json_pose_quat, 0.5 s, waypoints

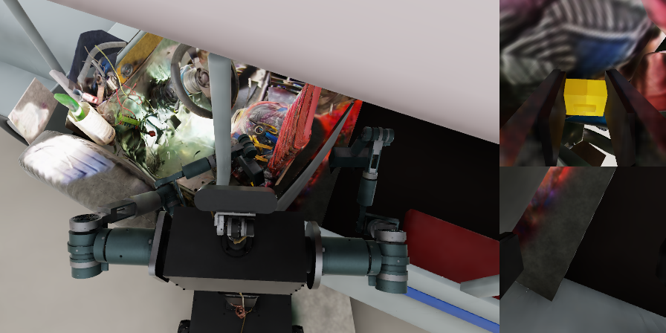R 433 -406 137, 3 2 -100, 4 -100 -2, 80. L 410 -37 27, -17 -17 -97, -81 -53 23, 21. Camera -170 -35 1263, 47 2 -88, 5 -100 1
{"right": {"position": [0.433, -0.406, 0.137], "rotation": [0.008, -1.000, -0.020, -0.014], "gripper": 0.080}, "left": {"position": [0.410, -0.037, 0.027], "rotation": [0.114, 0.874, -0.471, -0.036], "gripper": 0.021}}

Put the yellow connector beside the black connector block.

{"right": {"position": [0.433, -0.405, 0.137]}, "left": {"position": [0.411, -0.034, 0.063], "gripper": 0.013}}
